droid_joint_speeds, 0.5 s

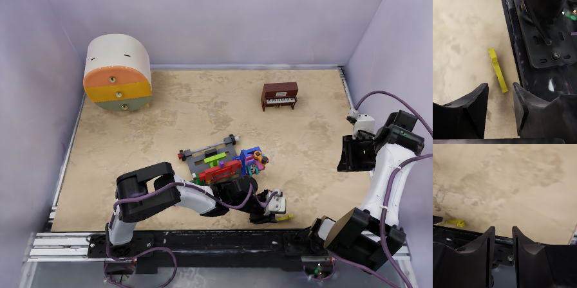R joints -32 67 65 -72 -21 -34, 196 -377 183, 40 17 -90, 11 -98 -14, 22. L joints -73 114 52 35 23 12, 86 -182 49, -14 -90 -41, -99 15 0, 31. Camera -162 13 966, 49 -1 -87, -1 -100 0

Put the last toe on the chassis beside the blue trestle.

[0.00, 0.00, 0.00, 0.00, 0.00, 0.00, 0.76, -0.01, 0.20, 0.08, 0.14, 0.01, -0.02, 0.64]
